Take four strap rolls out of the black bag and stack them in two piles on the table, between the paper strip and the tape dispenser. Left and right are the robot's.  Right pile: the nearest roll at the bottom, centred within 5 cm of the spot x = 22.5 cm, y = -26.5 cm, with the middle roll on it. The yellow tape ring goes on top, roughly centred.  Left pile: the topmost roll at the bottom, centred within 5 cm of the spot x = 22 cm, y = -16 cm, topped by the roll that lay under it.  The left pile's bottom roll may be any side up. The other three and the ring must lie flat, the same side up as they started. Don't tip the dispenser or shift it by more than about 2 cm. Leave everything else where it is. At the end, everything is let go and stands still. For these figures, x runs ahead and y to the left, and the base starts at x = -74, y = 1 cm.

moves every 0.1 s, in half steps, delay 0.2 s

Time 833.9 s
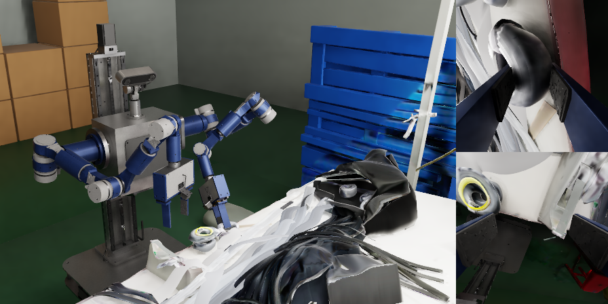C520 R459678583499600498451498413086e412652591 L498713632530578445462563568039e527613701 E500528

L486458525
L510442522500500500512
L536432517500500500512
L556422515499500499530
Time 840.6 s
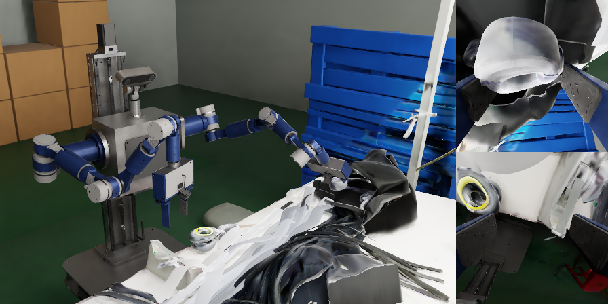C520 R458678582499600498450498413086e412652591 L612692691545569557421500562066e541629706 E500528

L490498467499512499490e494490495
L478496435497522497490e487480491
L463492403497534497490e478474483
L445490376496544496490e471468479
L421488357494552495490e463460478
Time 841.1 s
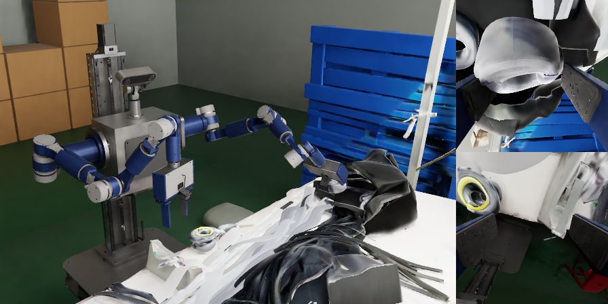C520 R458678582499600498450498413086e412652591 L608692681552569551429501571066e539627705 E500528

L397486346494558495490e456456477
L371488344496564496490e452456476
L346490354496568496490e449454479
L324496369496570496490e444452482
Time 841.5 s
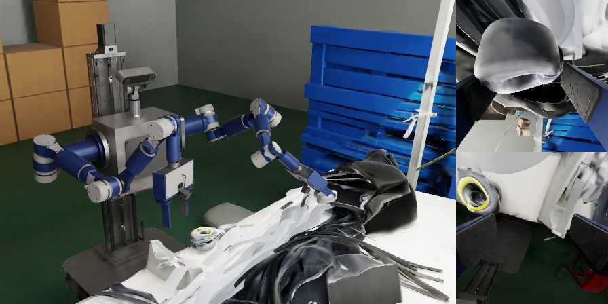C520 R458678582499600498450498413086e412652591 L590690651569568524462506592066e531619701 E500528

L311504393500570497490e441456482
L303512420503570497490e441460485
L305522451504566498490e443462489
L316530480508562500490e446466492
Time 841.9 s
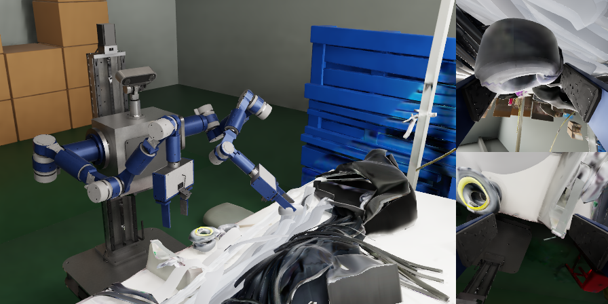C520 R458678582499600498450498413086e412652591 L552690625573567485513508599066e520609697 E500528

L336532503508556500490e450472493
L362532519508546500490e456476495
L392532527511538499490e463482496
L425526527508528500490e473488497
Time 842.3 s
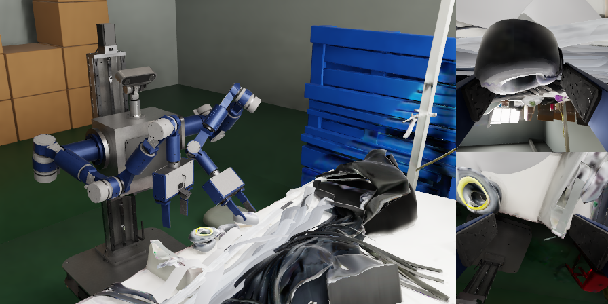C520 R458678582499600498450498413086e412652591 L515697622561568460553503584066e509603695 E500528

L458514516504516498490e484492499
L485504505e493498499
hold
hold
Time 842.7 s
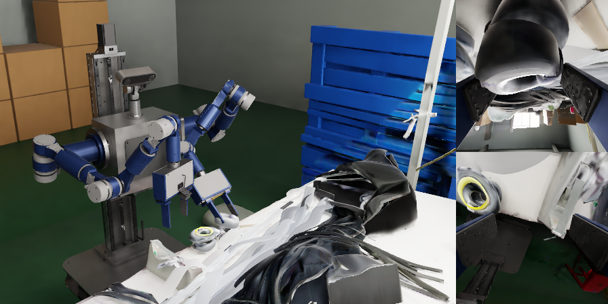C520 R458678582499600498450498413086e412652591 L501702627553570453567498574066e504601695 E500528

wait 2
L500502500
L500506500
L500508500
L500508500
L500508500
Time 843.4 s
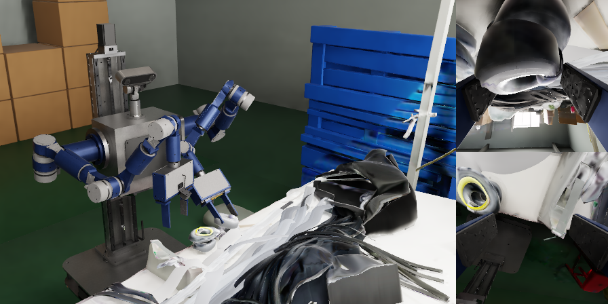C520 R458678582499600498450498413086e412652591 L501702627553570453568498574066e504601694 E500528

L500508500
L500508500
L500508500
L500508500
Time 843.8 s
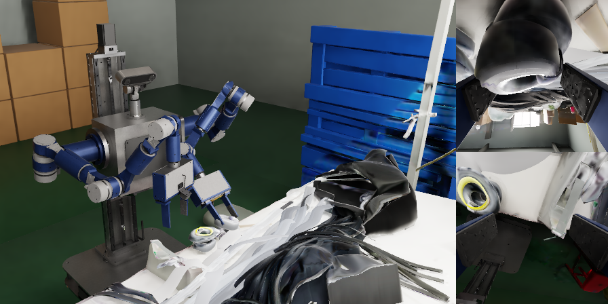C520 R458678582499600498450498413086e412652591 L501703627554570453567498574065e504602694 E500528

L500508500
L500508500
L500508500
L500510500
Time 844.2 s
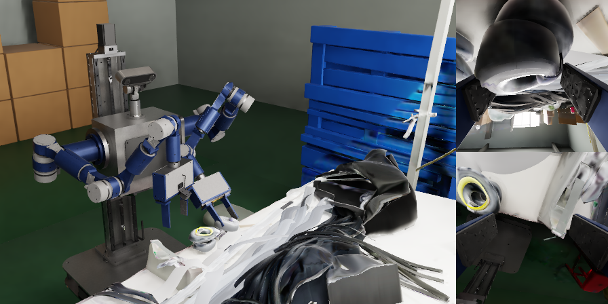C520 R458678582499600498450498413086e412652591 L501705626554570453567498574065e504602693 E500528

L500508500
L500508500
L500508500
L499508501
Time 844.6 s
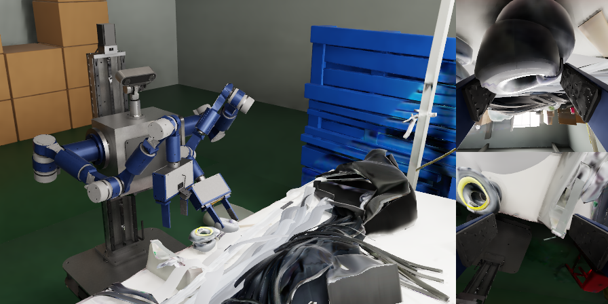C520 R458678582499600498450498413086e412652591 L501706626554570453567498574065e503603692 E500528

L499506501
L500506500
L500500500
L500500500
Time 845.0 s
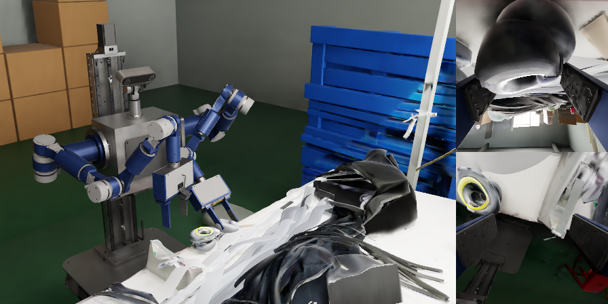C520 R458678582499600498450498413086e412652591 L501707626554570452567498574065e503604692 E500528

hold
hold
L500502500500500500514
L500502500500500500510
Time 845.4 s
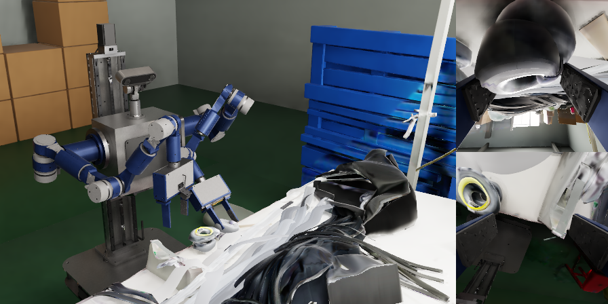C520 R458678583499600498451498413086e412652591 L501707626554569452567499574065e503604692 E500528

L500502500500500500505
hold
hold
hold
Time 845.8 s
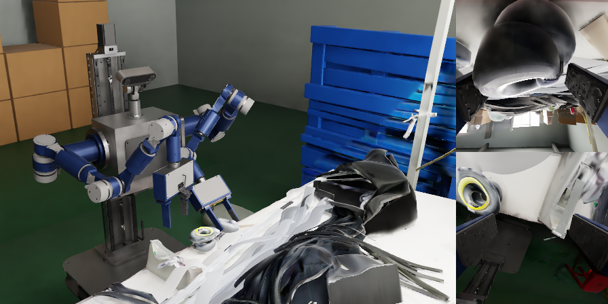C520 R458678583499600498451498413086e412652591 L501707626554570452567499574076e503604692 E500528

hold
L500486500
L500472500
L500436500
L500406500
L528410525499498501505
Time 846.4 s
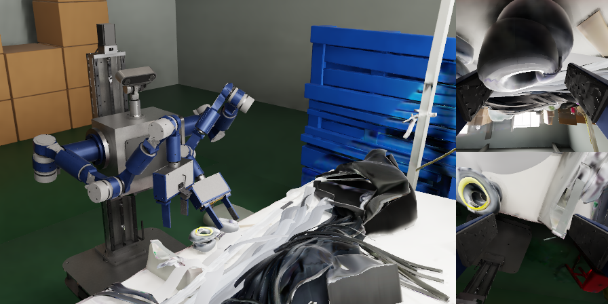C520 R458678583499600498451498413086e412652591 L501704627554570453568498574076e504602694 E500528

L554428554499498501505
L564434563500500500508
L563432562499500499506
L537460536
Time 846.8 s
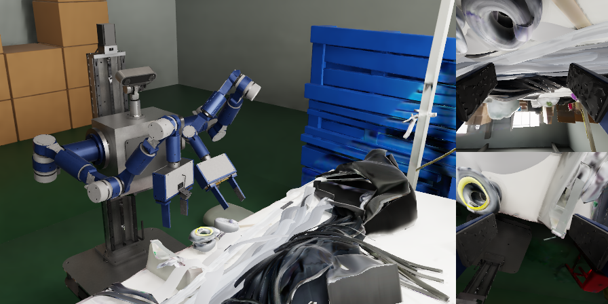C520 R458678582499600498450498413086e412652591 L508687634553570453568498574082e511592707 E500528

L510488509
hold
hold
hold
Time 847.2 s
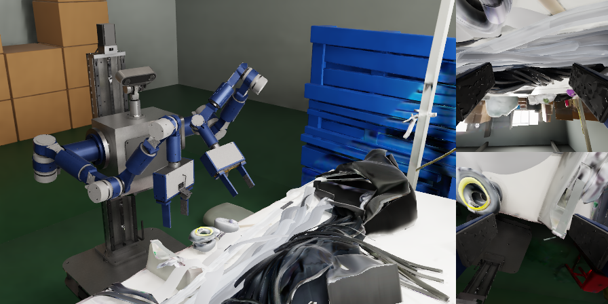C520 R459678583499600498451498413086e412652591 L515680640554569453567498574086e518588718 E500528

hold
hold
hold
hold
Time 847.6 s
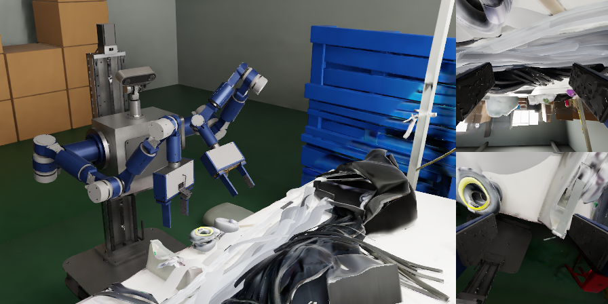C520 R459678583499600498451498413086e412652591 L515680640554569453567498574086e518588718 E500528

hold
hold
hold
hold
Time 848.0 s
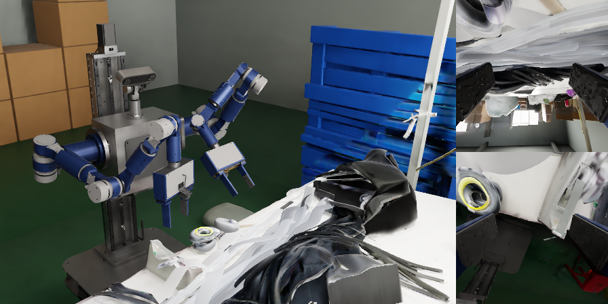C520 R459678583499600498451498413086e412652591 L515680640554569453567498574086e518588718 E500528

hold
hold
hold
hold
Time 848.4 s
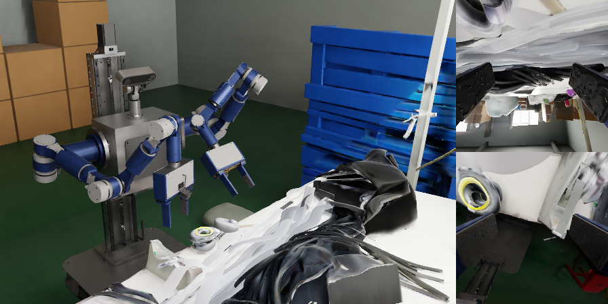C520 R459678583499600498451498413086e412652591 L515680640554569453567498574086e518588718 E500528

done
